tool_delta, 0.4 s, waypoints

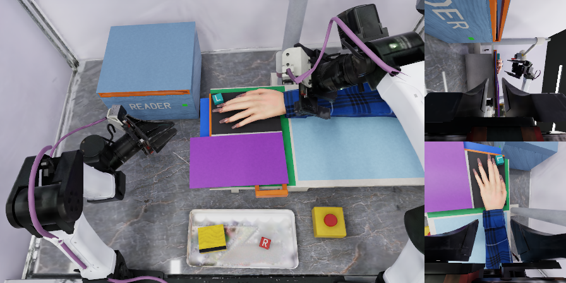R 138 595 401, -66 72 24, 5 -28 96, 80. L -178 696 386, 74 0 67, 0 -100 -1, 31. Camera 835, -9 89 44, 100 10 0

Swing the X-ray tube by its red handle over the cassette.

R474512430472522515501 L500500500500500500501
